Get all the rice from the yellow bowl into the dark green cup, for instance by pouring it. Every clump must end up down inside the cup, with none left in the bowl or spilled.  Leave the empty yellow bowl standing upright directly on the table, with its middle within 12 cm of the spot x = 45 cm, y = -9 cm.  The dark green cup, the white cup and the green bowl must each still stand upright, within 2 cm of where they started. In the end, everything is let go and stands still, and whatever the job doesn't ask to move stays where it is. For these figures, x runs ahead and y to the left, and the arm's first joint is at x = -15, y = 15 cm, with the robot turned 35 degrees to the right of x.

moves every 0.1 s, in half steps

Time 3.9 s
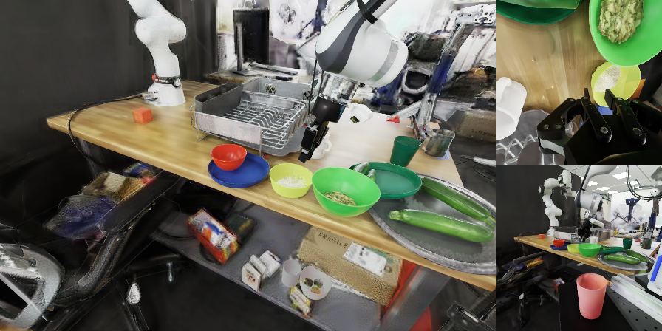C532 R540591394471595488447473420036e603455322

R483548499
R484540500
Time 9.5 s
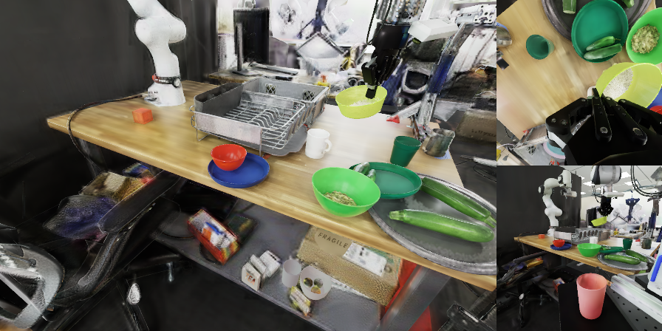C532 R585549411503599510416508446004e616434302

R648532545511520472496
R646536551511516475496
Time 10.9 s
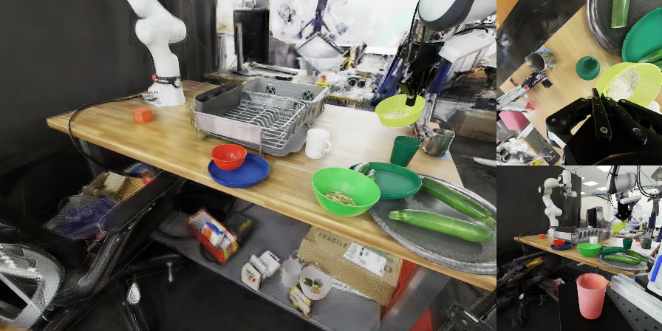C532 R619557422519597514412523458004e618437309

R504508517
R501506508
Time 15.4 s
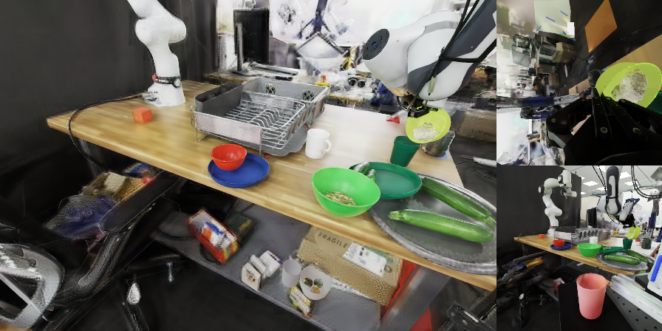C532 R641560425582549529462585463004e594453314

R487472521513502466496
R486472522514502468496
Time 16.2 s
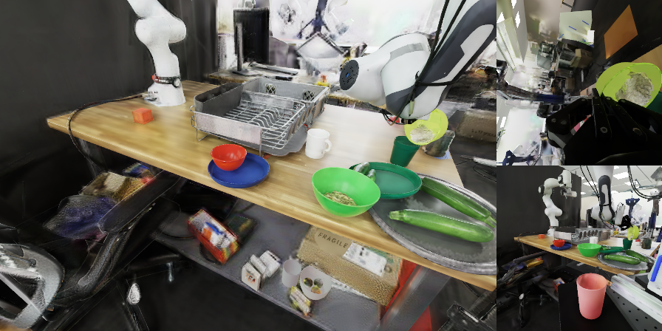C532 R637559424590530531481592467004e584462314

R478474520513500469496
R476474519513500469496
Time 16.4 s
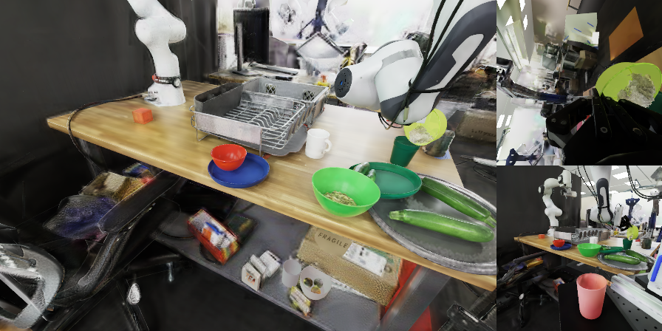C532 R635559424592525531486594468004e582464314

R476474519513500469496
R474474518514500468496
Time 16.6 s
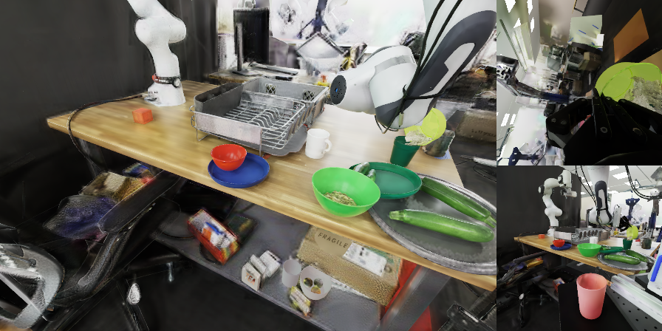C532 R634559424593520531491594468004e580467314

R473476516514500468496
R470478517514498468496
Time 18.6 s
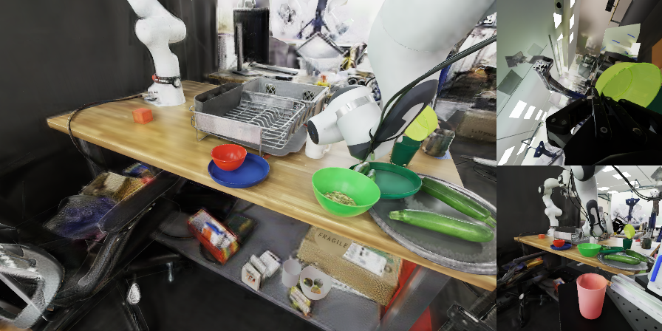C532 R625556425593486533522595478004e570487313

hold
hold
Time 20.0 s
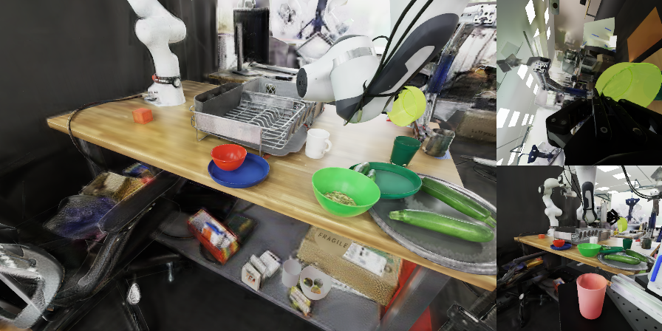C532 R612543424594513531494597476004e574468307

R393496443472496592496
R392512445475494591496
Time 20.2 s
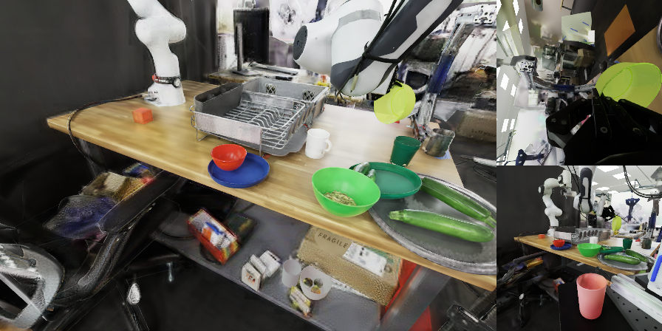C532 R604542421589535530473592472004e580458304

R392528448475494591496
R394536452476494590496
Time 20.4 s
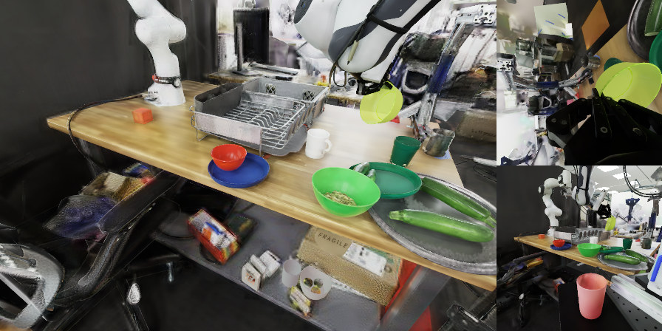C532 R595544417579555528454583468004e585450302

R396542456477494588496
R396544456479494587496
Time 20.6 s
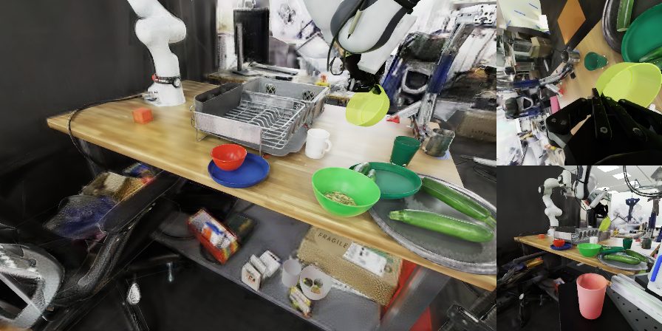C532 R587547415564572525437569464004e591446302

R394548457480494585496
R393550456480494585496
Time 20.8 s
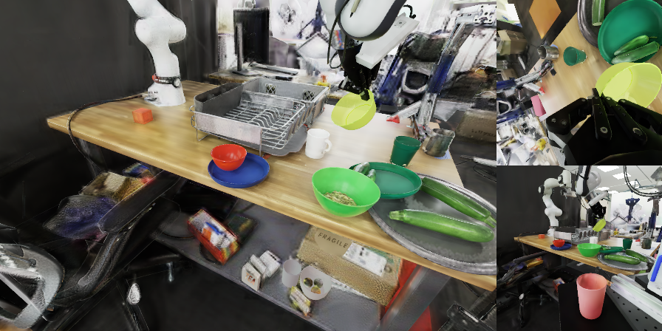C532 R579551413547586521424552461004e595443302

R394556457481492584496
R396560459484492584496
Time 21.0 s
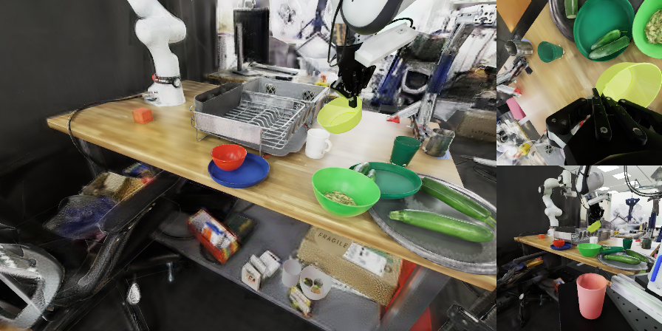C532 R571556410527595517415532459004e599441303

R397566460487494581496
R400570460486494578496
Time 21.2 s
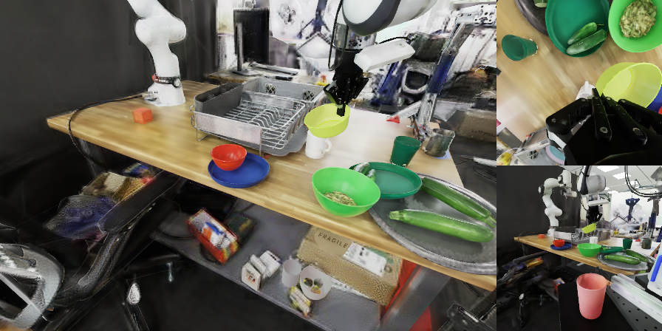C532 R562562408506599512410511458004e602441305

R402584461489496572496
R405598467491496566496
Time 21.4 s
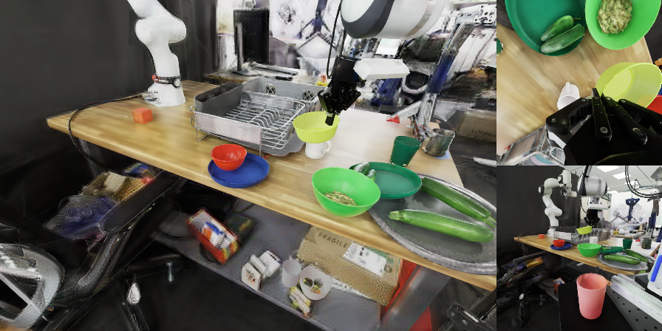C532 R554568404487599508410491458004e604442308

R422630478496496544496
R438656487501496524496
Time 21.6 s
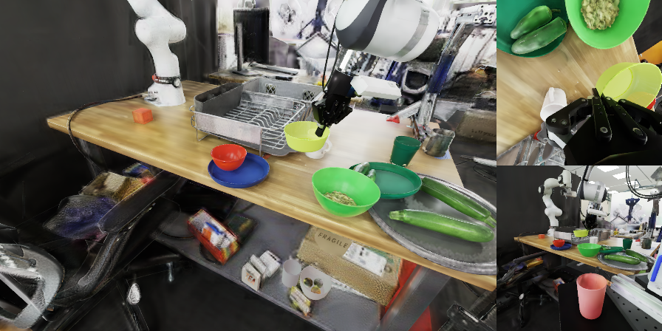C532 R549577402475597506411480458004e604445313

R460650495502496510496
R471630504505496504496
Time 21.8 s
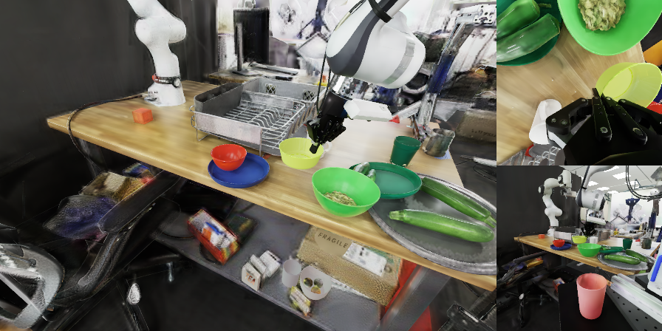C532 R547586400474596505412478458004e603449317

R478594513505496504496
R486566520505498504496
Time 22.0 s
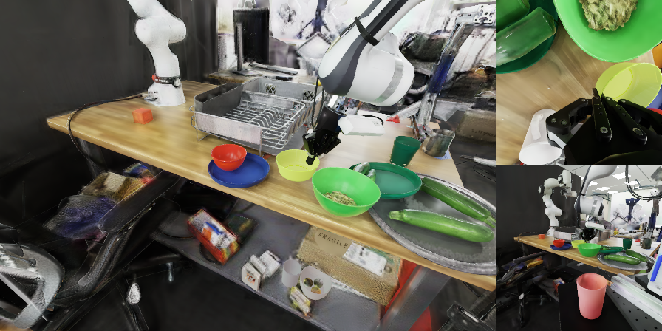C532 R546597399474596505412479458004e600456321

R490542521505498504496
R492530519505498504496
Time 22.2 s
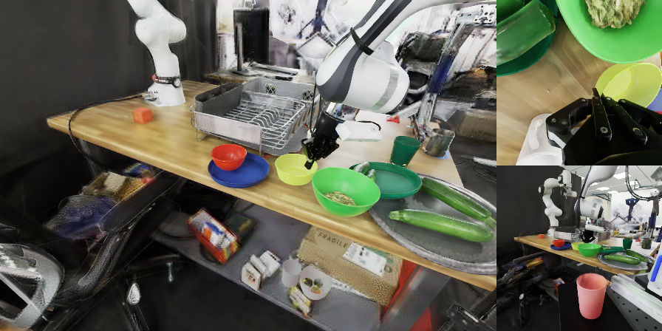C532 R546600400474596505412479458004e600458323

R491518513505496504496
R491512511505496504496
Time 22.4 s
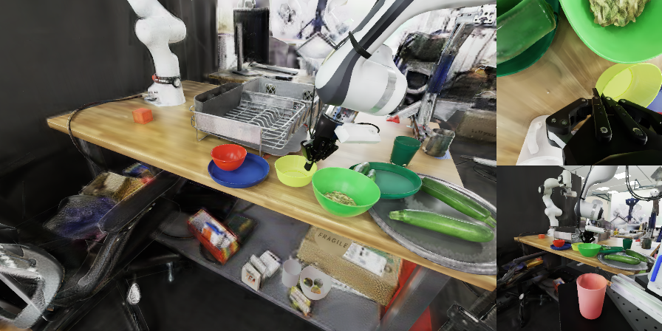C532 R546601400474596505412478458004e600459324

R491506511505496504496
R492504509505498504496
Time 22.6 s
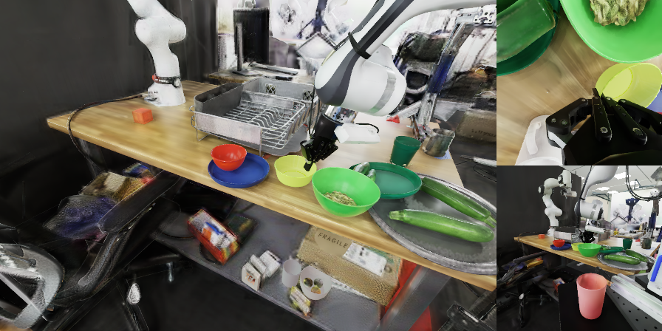C532 R545601401474596505412478458004e600459324

R495504509505498504496
R495504509505498504496
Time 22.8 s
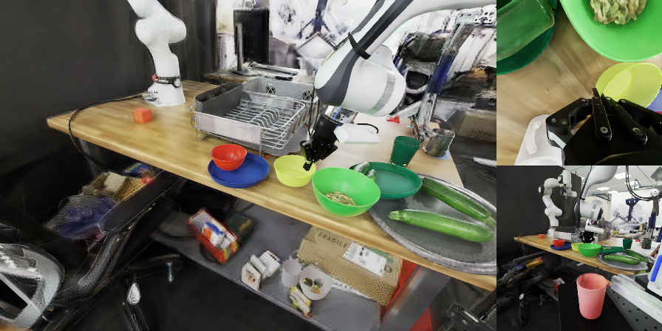C532 R545602401473596506412478457004e600460324

R496504507
R498504506
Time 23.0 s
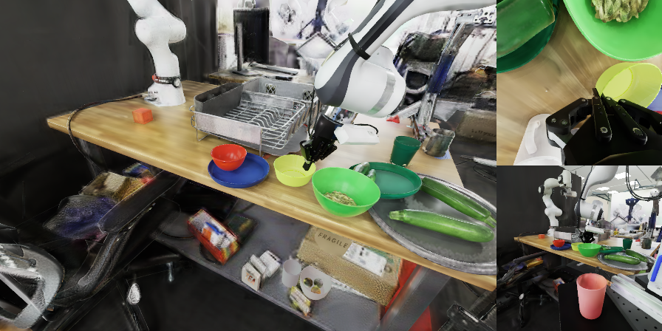C532 R545602401472596506413478457004e600460325

R499502502
hold
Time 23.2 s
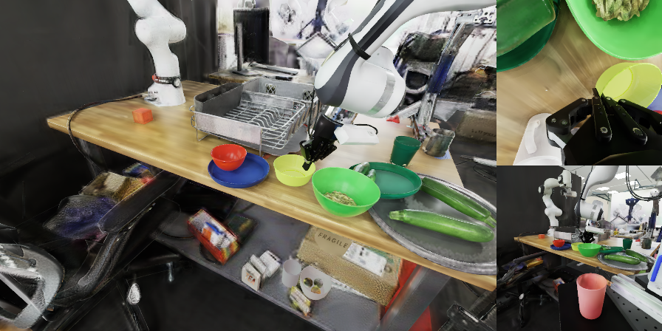C532 R545602402472596507413477457004e600460325

hold
hold
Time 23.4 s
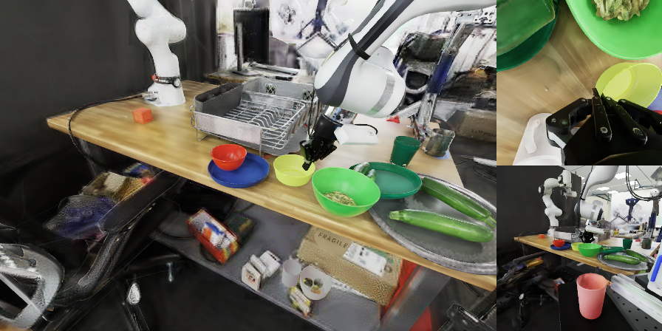C532 R545602402472596507413477457004e600460325

R500502500501500498532
R501502498501500498532
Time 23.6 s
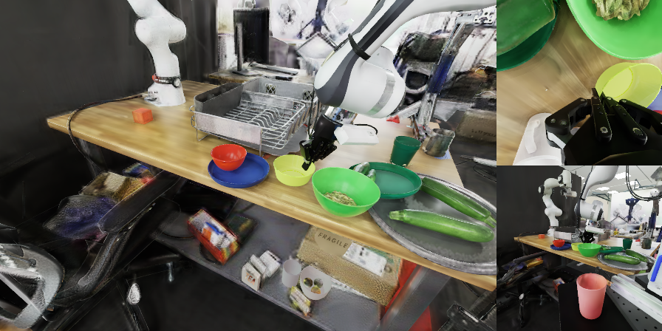C532 R545602402472596507413478457012e600460325

R501502498500500500529
R500500497498500499519
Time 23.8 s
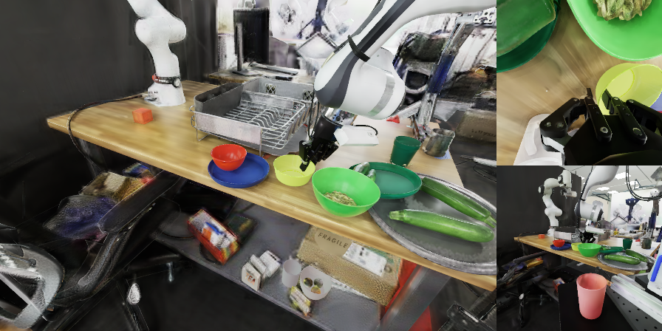C532 R545602402472596507413478457030e600461325

R498496499498500499510
R498496499
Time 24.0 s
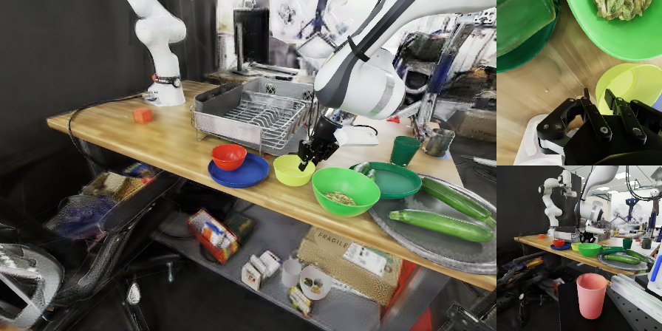C532 R545602402472596507413478457036e600461325

R498496499
R501496498
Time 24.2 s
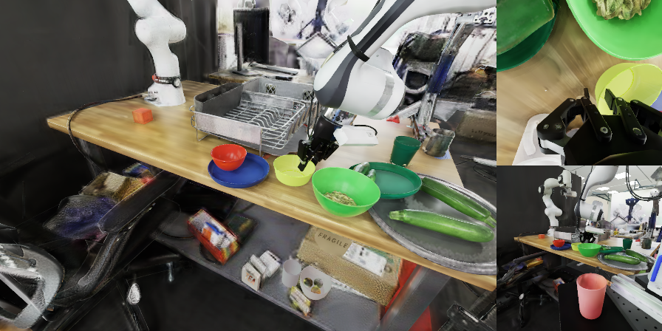C532 R544602402472596507413478456036e600461325

hold
R504498498
R504498498
R504498498
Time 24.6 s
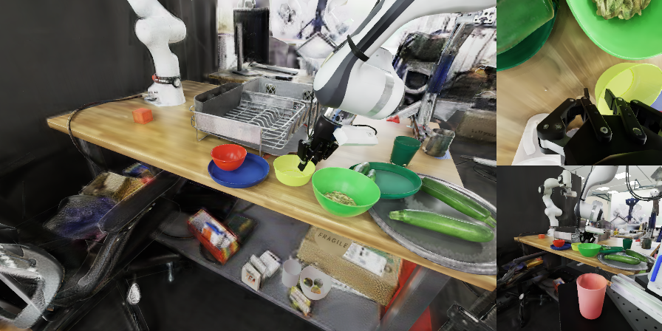C532 R544602402472596507413478456036e600461325

R504490498
R505482497
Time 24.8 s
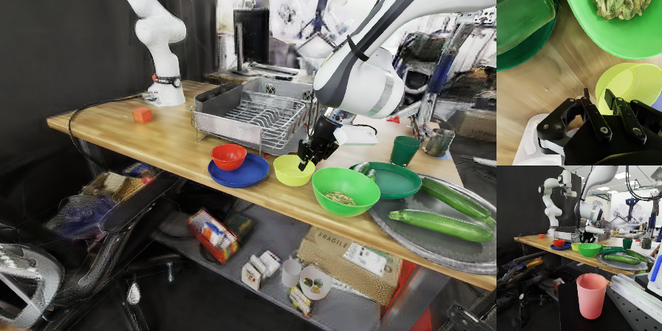C532 R545602402472596507413478456036e600460325

R512452495
R519422493
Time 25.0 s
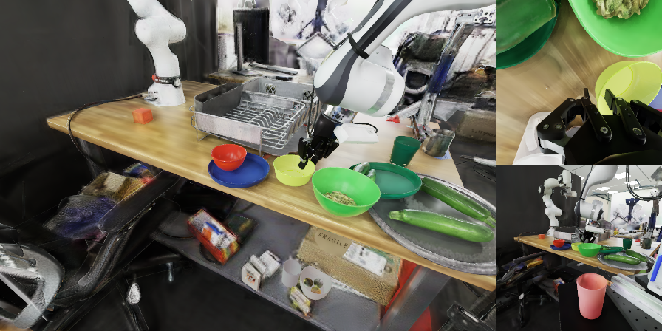C532 R545600403472596507413478457036e600459324

R526390488
R532368480
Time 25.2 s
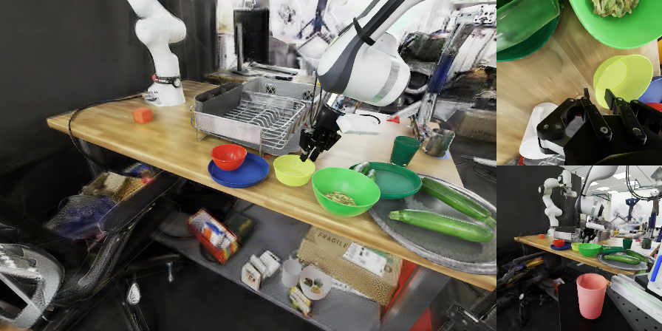C532 R545593404472596507413477457036e602455322

R533366473
R533372470
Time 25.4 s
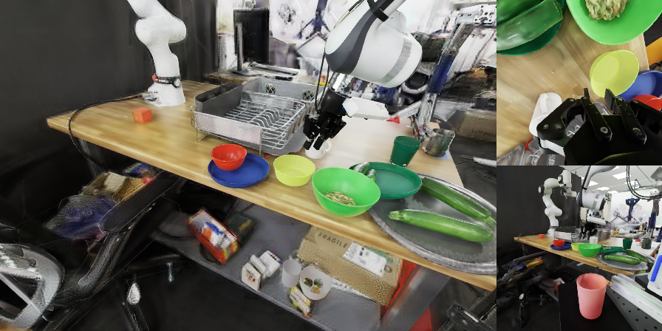C532 R547583404471596507413477457036e604449318

R529406469
R525438471
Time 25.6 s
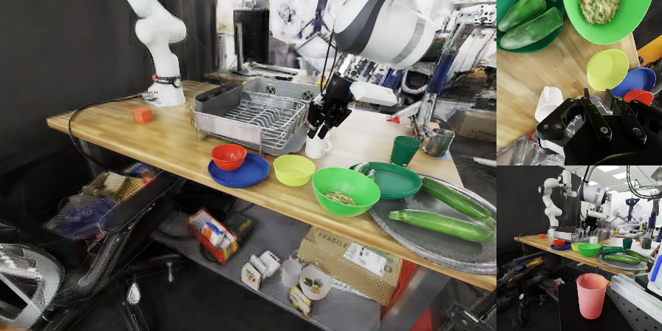C532 R548575403471595507413477457036e606445314

R519472474
R515492479
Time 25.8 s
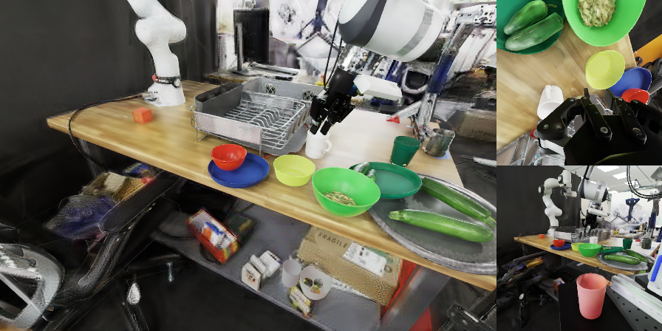C532 R549573402471596507413477457036e607443312

R511502483
R510502485
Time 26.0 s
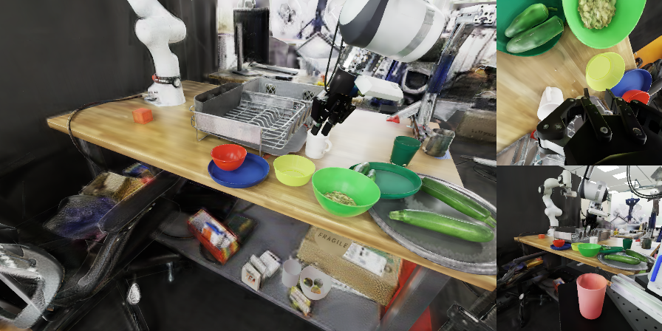C532 R549573401472596506413477457036e607443312

R508498491
R505494494
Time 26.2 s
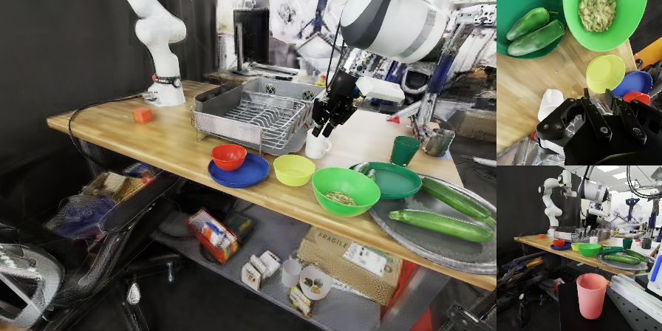C532 R550573400473596506413478457036e608442312

R503494500
R502496501
